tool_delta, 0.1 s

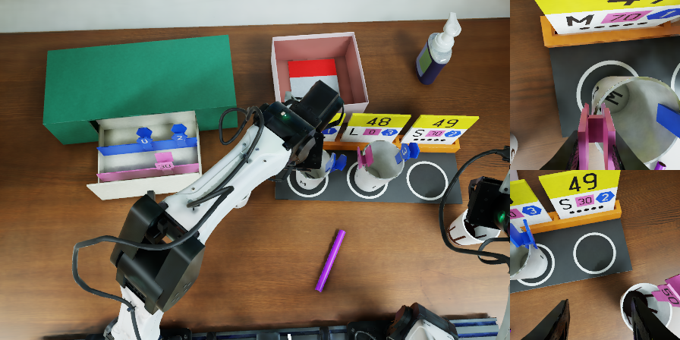R 386 658 217, 12 78 61, 98 1 -20, 37. L 91 769 324, 16 95 25, 98 -14 -11, 17. Camera 897, 1 93 36, 100 -1 0

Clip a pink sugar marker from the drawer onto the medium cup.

R500500500500500500501 L498499501500499500496
